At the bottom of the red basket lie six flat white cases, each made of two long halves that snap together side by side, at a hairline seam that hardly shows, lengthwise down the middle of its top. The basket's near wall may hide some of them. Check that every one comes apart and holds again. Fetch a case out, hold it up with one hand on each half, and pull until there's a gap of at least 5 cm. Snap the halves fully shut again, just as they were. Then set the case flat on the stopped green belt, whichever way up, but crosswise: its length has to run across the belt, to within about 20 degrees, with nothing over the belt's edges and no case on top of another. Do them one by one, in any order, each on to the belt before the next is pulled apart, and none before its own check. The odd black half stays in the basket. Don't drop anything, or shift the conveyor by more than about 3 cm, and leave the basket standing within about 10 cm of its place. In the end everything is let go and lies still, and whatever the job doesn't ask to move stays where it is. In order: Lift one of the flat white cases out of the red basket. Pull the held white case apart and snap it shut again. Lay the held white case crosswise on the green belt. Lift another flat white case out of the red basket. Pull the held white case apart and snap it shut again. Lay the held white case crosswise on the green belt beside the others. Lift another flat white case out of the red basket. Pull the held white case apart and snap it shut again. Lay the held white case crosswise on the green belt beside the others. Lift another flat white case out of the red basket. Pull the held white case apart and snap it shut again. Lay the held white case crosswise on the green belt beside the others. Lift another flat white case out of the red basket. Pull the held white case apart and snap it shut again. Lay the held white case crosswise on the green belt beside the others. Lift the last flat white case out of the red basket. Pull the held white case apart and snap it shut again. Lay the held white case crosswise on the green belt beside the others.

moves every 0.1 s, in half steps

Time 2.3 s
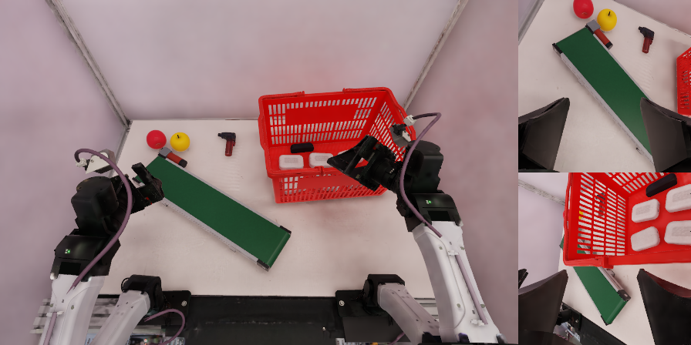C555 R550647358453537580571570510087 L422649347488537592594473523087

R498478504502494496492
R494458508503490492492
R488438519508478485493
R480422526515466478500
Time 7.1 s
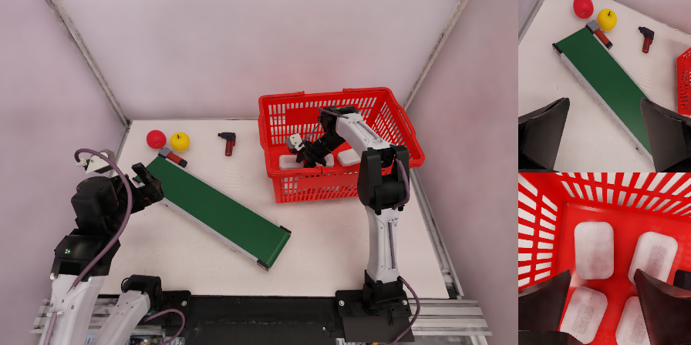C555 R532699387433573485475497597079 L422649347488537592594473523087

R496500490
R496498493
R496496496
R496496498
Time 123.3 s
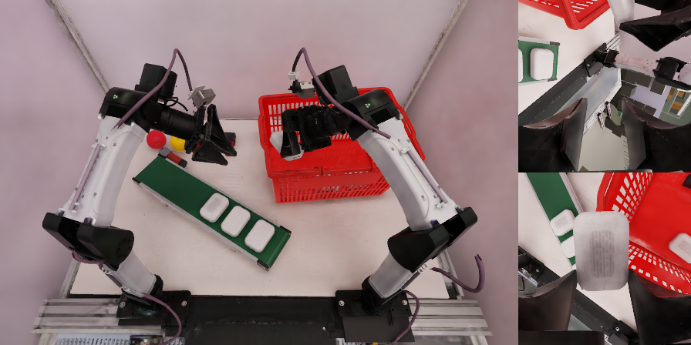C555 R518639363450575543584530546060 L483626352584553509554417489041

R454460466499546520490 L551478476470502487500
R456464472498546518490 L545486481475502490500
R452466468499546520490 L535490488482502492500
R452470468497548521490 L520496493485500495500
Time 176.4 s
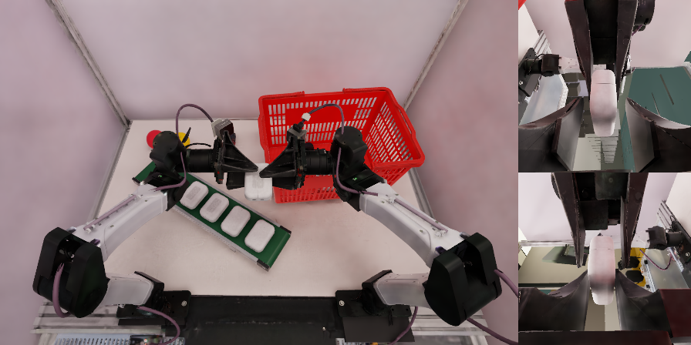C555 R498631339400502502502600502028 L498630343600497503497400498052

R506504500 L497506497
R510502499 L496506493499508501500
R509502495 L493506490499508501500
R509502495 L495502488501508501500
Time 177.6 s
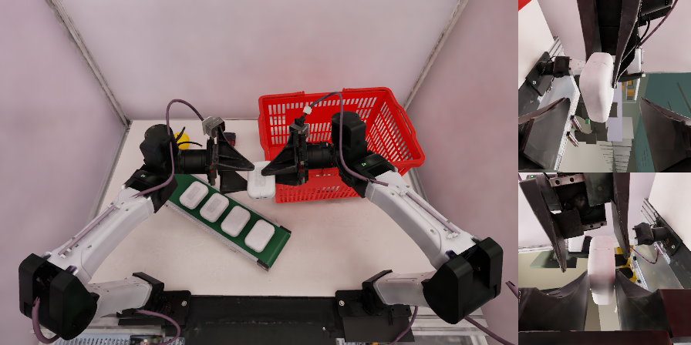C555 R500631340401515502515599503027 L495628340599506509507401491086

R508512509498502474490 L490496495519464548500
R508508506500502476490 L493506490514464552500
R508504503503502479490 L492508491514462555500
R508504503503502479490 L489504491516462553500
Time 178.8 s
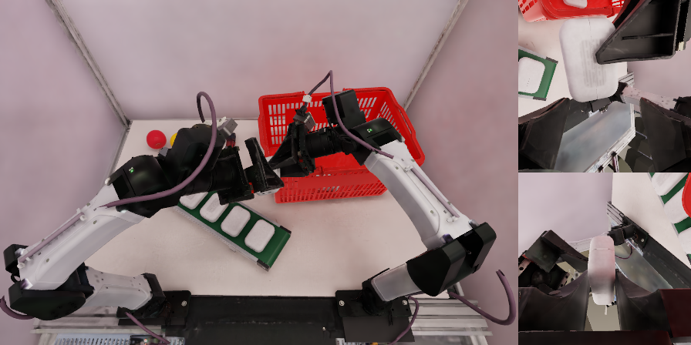C555 R503632344411545506546589501028 L502628332562557553572432489086

R507502496501498477490 L483516523513458529500
R505502493501498480490 L482510525512466519500
R502502490501496483490 L482500525511472509500
R501500489501496486490 L488494522510478502500
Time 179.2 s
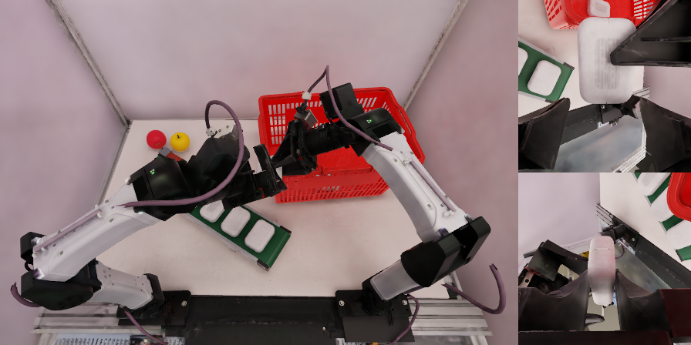C555 R505633345416553507554584501028 L502632334549562562580441496086

R502496490502496487490 L492494518507482499500
R500496492502496487490 L498500515507486499500
R500494492502496490490 L502504514504488499500
R499494490502496493490 L502502514504490499500
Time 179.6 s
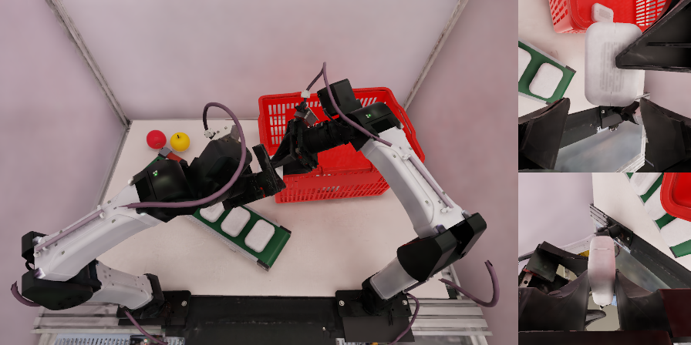C555 R505633345419558507558582501028 L502634335546562564581441499086

R498496489502496496490 L502496511506492497500
R496494490 L501492510506492497500
R495492491 L500490508506492497500
R495490491 L498488510506494497500
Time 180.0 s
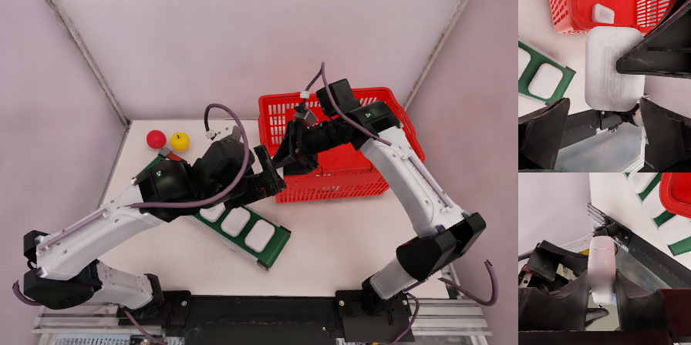C555 R505633345419559506559581501028 L502634335545562565581441499086

R496494496 L498488510506494497500
L498490510506494497500
L500492506503496497500
L500494503
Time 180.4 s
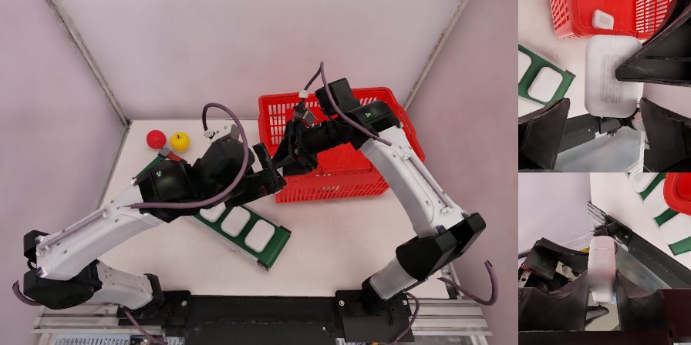C555 R505633344419559506559581502028 L502633337544560567581441500086

L500496500
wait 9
L501496501501504499500
L505494506504508499500
L507492507504510499500
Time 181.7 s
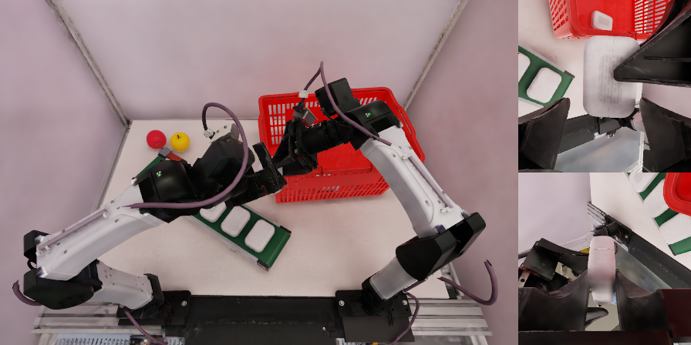C555 R505633344419559506559581502028 L502633337545559567580440500086

L511492506504514499500
L507496507503512500500
L504498504503508500500
L504500502501508501500
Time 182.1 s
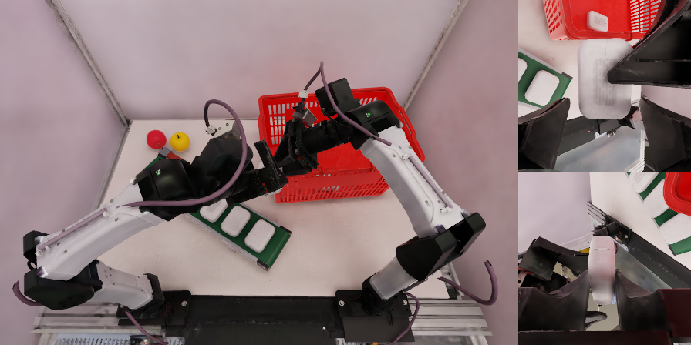C555 R505633344419559506559581502028 L503632337547558566580440496086

L503500500501506501500
hold
hold
L501502501500504500460
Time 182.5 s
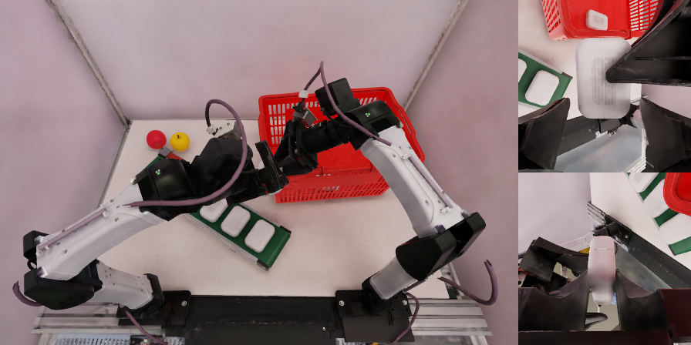C555 R505633344419559506559581502028 L504632337548558566580440495080

L500502503500502500460
L501502501500502500460
L501500501500500500460
L501500501500500500460
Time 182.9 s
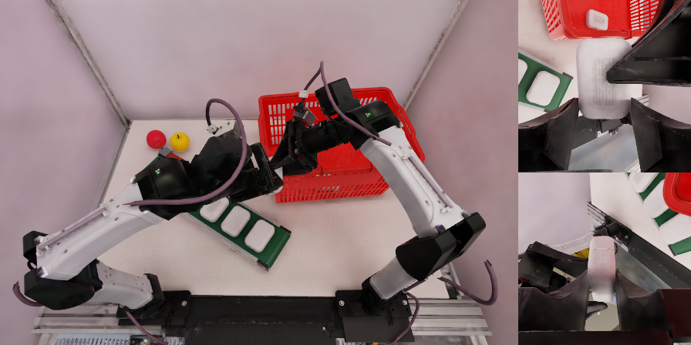C555 R505633344420559506559581502027 L503632337548558565580440494060

L503500500500500500460
R500500500500500500528
R500500500500500500528
R500500500500500500526
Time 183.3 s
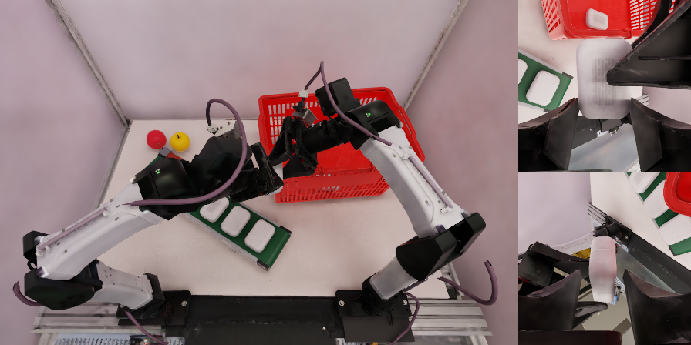C555 R505633344419559506559581502053 L503632337548559565580440494060

hold
hold
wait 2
R514492498500500500509 L486506502
R527482497500500500509 L473516503
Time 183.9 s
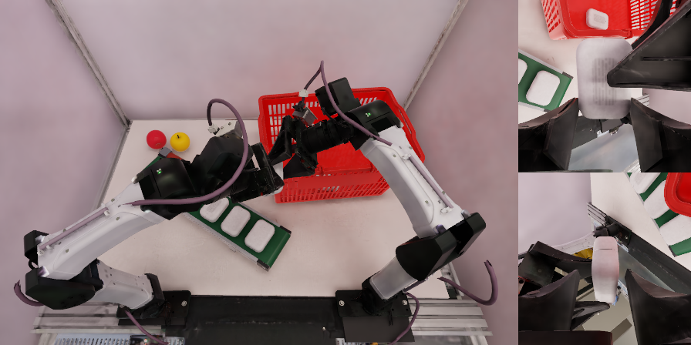C555 R505632344419559507559581503059 L504633338548559565580441494060

R540480515496508496507 L450532510501502501490
R552484531492514494500 L430542515503504506490
R548504551485520489500 L421536523507510507490
R544524558479524486500 L423532529511514512490
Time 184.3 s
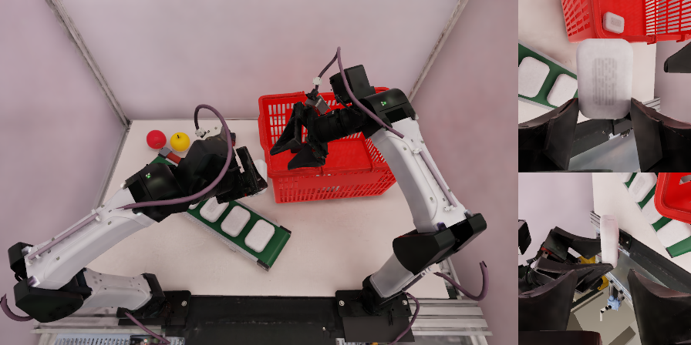C555 R510627349420558512559581501063 L495639341545561565582444495060

R534532556478524485500 L435532529511518515490
R535534557480528483500 L438536529510522518490
R535532560480532483500 L438540529510524520490
R538532563480536483500 L433542531509526522490
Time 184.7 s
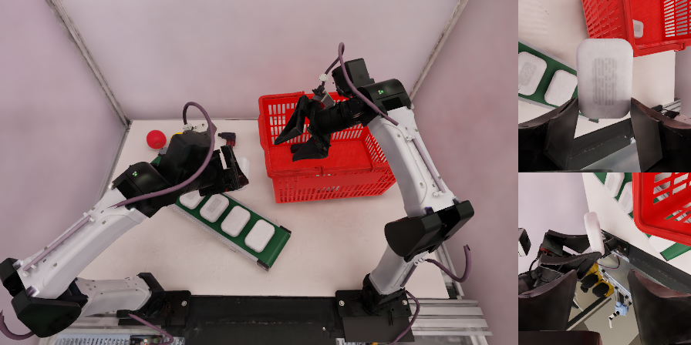C555 R513630358424563516563577490063 L483645348543562566587451490060

R532528547482528486500 L452526516509524516490
R530532545481530485516 L455526516509524516490
R533534546481530485516 L452528516509526516490
R535536554480534483511 L439536522510526518490
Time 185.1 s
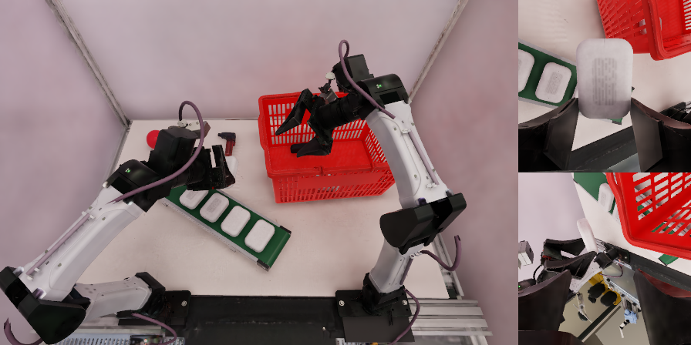C555 R516633366431568522564573477078 L473651354541565564590461482060

R532534544482530486500 L451528517509520513490
R533538543479530486500 L455530516511522515490
R535540541479532486500 L455528516512526516490
R539542549480536483500 L444534524512526519490
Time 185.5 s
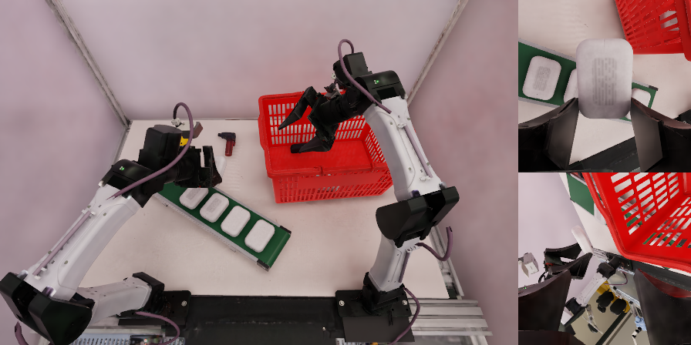C555 R519637372437573526564568466078 L463656358539566564592470475060

R535538541482530486500 L451528520511520515490
R535538539481530485500 L457530518511522515490
R536538537481532485500 L458536519509526516490
R540542545480536483500 L442544525509526519490
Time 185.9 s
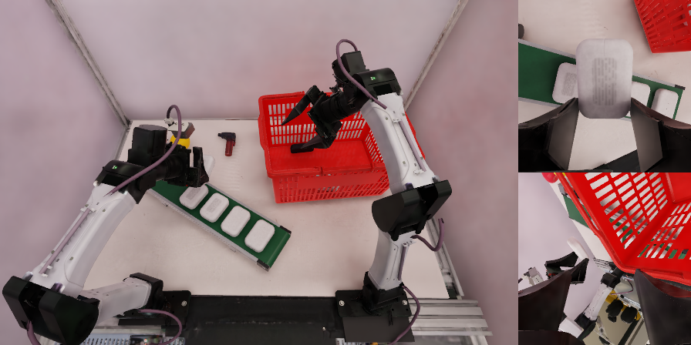C555 R521640378443577529563564456078 L455659362538566565592478469060

R536540534481530485500 L454538520506520513490
R537544532481532485500 L458544519505524514490
R540546529480534483500 L459546521506526513490
R544548533480536483500 L448552526508526517490
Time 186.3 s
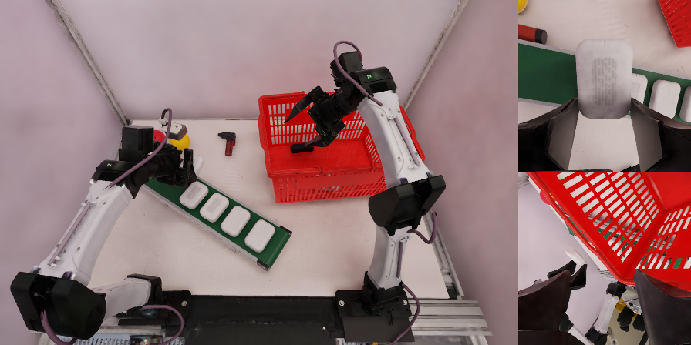C555 R523644383450581531561558446078 L446664367536567565592487462060

R538544527481530485500 L458544519506520513490
R540546529481532485500 L462544518506524513490
R541548525480534483500 L462546521508526512490
R544548528478536482500 L448556526509524513490
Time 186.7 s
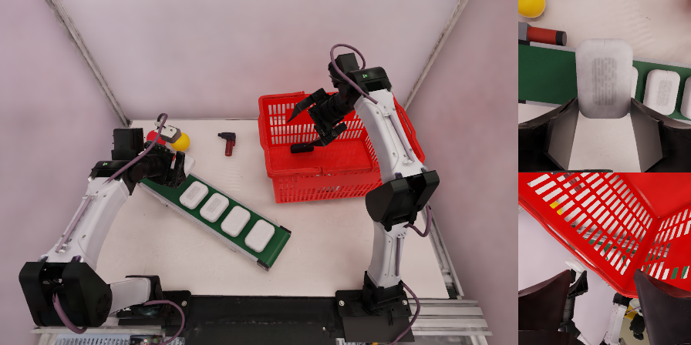C555 R526649388459586532556551435078 L435671372533568565590498456060

R540542520481530485500 L462550515504520510490
R544550522480534483500 L470554514505522509490
R550560520475538482500 L472554514507522507490
R547556517477538480500 L474554513507520505490
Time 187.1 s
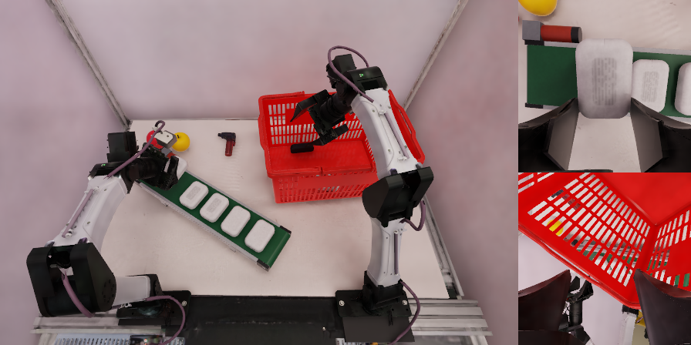C555 R528652391465588532551546427078 L428678375533569565587505451060

R553570520473542479500 L480560507503516503490
R557576519471546477500 L494558505504516502490
R562580515470552473500 L504540502504514499490
R565584512469554471500 L509526498502510496490
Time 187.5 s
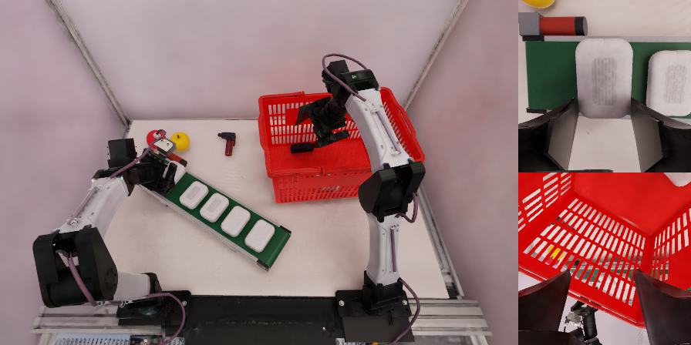C555 R533662395479594527539533414078 L424687376532570564585509447060

R568590504468556470500 L510510496500508494490
R568594495465556470500 L513504494502506493490
R570598485463556468500 L513508491499506493490
R571606474462556467500 L513508491499504493490
